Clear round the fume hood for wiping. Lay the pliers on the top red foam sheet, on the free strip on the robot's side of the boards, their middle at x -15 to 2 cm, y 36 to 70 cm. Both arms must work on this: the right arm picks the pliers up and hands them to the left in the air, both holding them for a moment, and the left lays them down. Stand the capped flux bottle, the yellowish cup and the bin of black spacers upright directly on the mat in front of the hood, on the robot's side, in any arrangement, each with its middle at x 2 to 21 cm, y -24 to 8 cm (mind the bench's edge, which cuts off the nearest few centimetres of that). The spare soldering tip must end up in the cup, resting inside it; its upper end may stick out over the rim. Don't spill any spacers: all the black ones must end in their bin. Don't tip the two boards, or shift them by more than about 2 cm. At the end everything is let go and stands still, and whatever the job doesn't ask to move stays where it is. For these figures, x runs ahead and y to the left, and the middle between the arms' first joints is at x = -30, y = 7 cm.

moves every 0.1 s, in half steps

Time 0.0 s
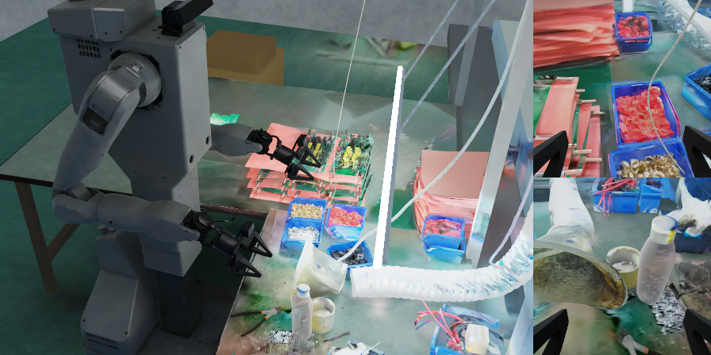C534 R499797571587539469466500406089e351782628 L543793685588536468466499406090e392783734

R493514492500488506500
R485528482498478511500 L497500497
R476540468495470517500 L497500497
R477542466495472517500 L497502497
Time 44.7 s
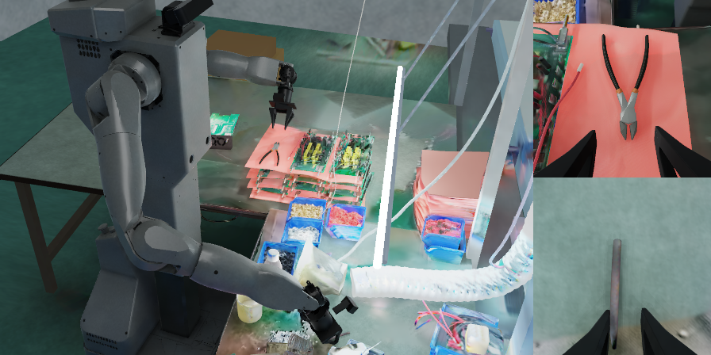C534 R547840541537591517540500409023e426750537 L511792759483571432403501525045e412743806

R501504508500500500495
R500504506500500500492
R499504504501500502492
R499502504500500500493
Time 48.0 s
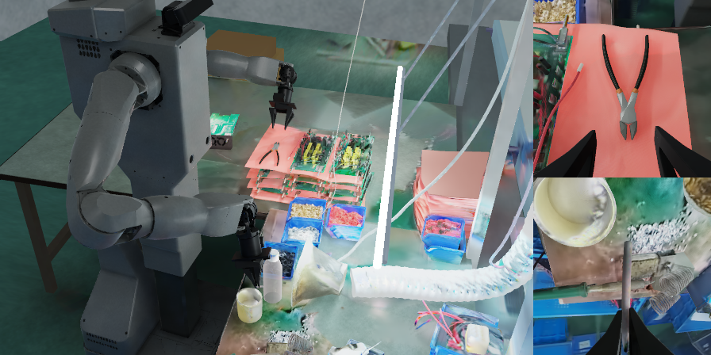C534 R494801556520590462597478497005e403714514 L511792759483571432403501525045e412743806

R455514540465456508500
R444530539475468513500
R466518529486480509500e493530509
R501496508493490498500e488524507
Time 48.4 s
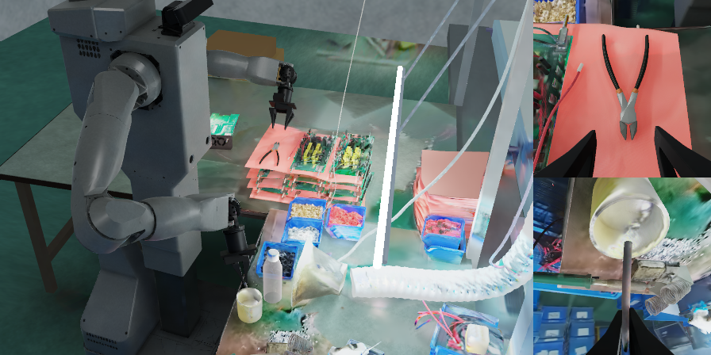C534 R486804562523585453597485519005e404717515 L511792759483571432403501525045e412743806

R503498501497494499500e489516504
R484514504
R486510503
R496502499
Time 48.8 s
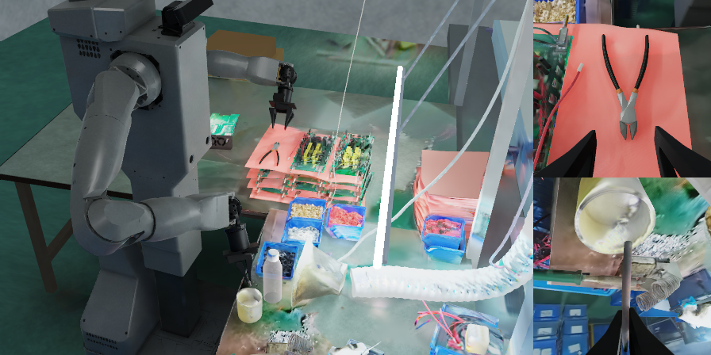C534 R487804562524585452596484521005e404719516 L511792759483571432403501525045e412743806

R496502499
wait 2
R498520501
R497540503
R497560503
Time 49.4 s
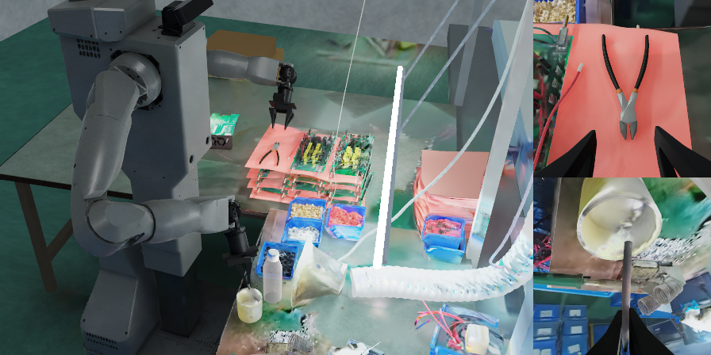C534 R486808562524585452596485522005e403721516 L511792759483571432403501525045e412743806

R496570506e487560524
R498556505e478562523
R494550502e472558523
R488544502499500503514e475548520
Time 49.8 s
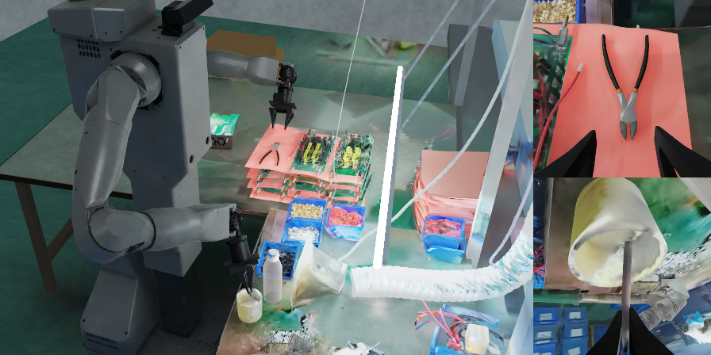C534 R487815562525584452596483521007e402728519 L511792759483571432403501525045e412743806

R485532505499500503513e478536514
R485520505501500504509
R492508503
R503500497
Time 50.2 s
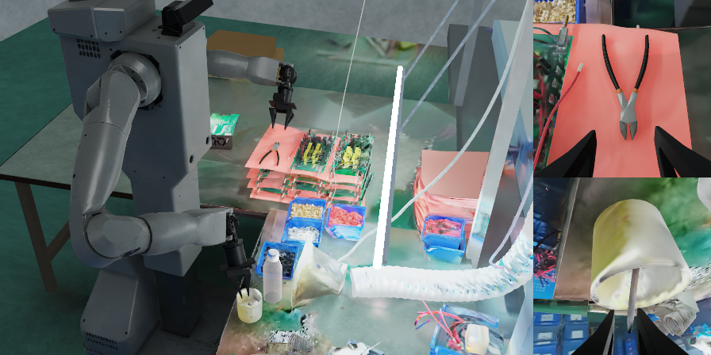C534 R484820564523585453597486522017e399732521 L511792759483571432403501525045e412743806

R507498495
R503498497
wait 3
R500482500
R500462500
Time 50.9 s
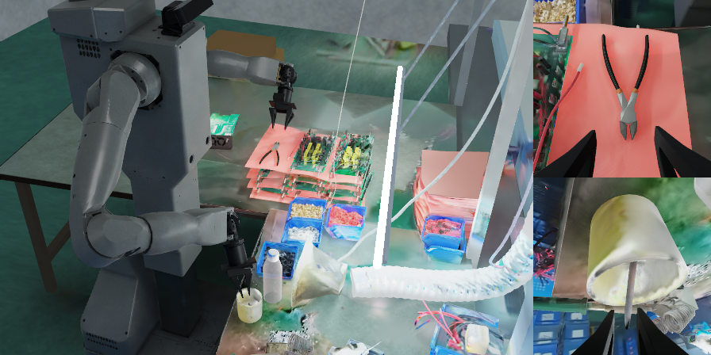C534 R485818564523585453597486521017e399731520 L511792759483571432403501525045e412743806

R490432497
R480414490e459466485
R466418482e446464486
R459434485
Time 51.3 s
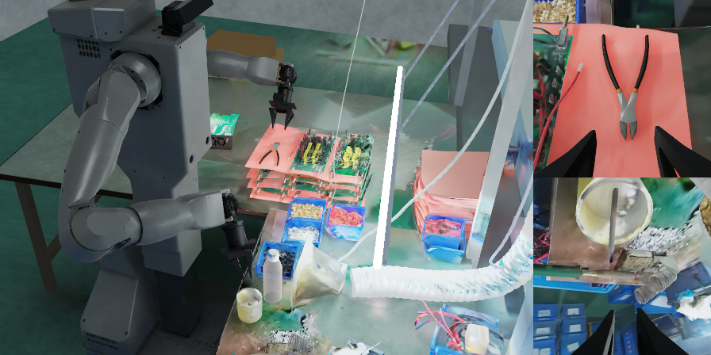C534 R484800562527584452596482522017e394725518 L511792759483571432403501525045e412743806

R446470496
R466474495
R483486495
R493494498
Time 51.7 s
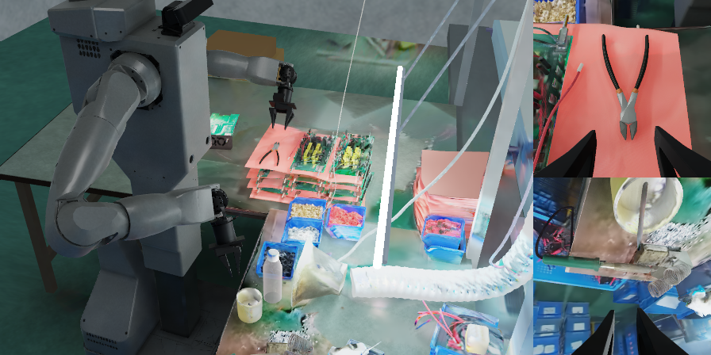C534 R478797561524585452596484522017e388721516 L511792759483571432403501525045e412743806

hold
hold
hold
hold
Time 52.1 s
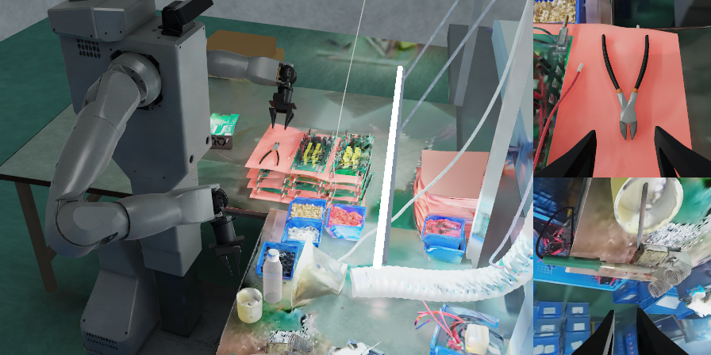C534 R477797561524585452596485522017e388720516 L511792759483571432403501525045e412743806

hold
hold
hold
hold
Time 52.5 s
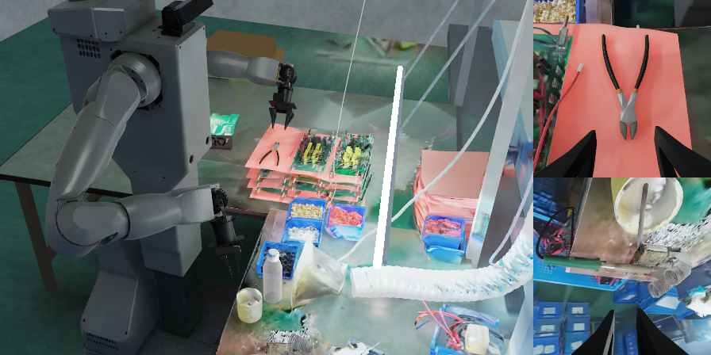C534 R477796561524585453596485522017e388720516 L511792759483571432403501525045e412743806

hold
hold
hold
hold
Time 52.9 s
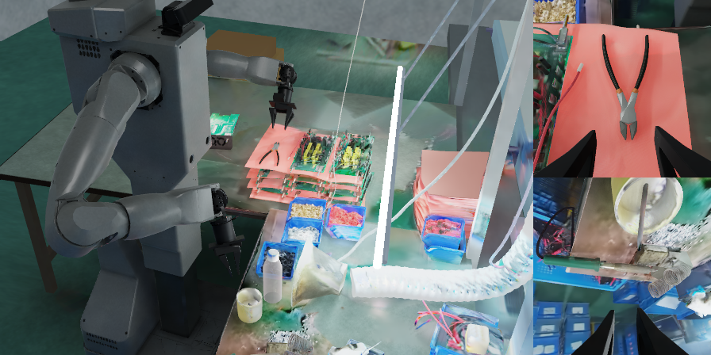C534 R477796561524585453596485522017e388720516 L511792759483571432403501525045e412743806

done
